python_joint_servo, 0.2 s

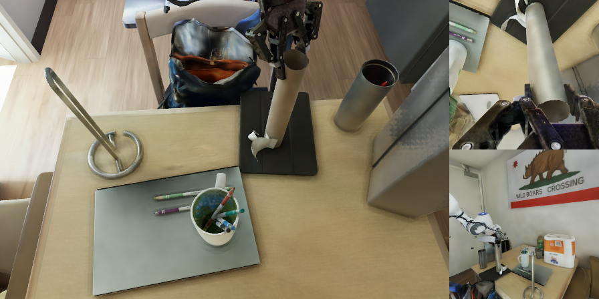R joints -11 12 21 -124 14 161 -35, 655 122 274, 40 23 -89, -50 87 1, 44. Camera 1013 -17 667, -45 2 -89, 6 100 -1
arm.servo_j([-0.192, 0.211, 0.364, -2.160, 0.244, 2.802, -0.611])
arm.gripper.move(0.044)

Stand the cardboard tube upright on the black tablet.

arm.gripper.move(0.084)
